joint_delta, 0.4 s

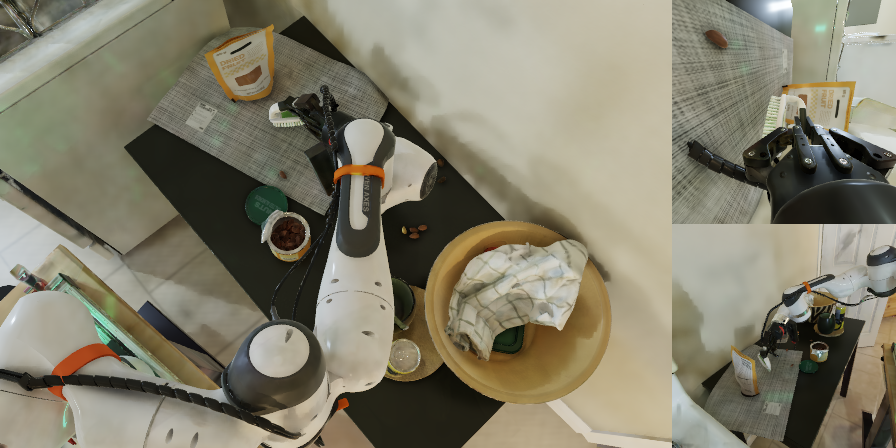R joints -63 84 66 -99 -2 128 -19, 625 128 87, -1 95 -31, 0 31 95, 15. Camera 242 -311 1104, 23 20 -95, 64 -77 0

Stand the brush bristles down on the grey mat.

R516492481508510512489486
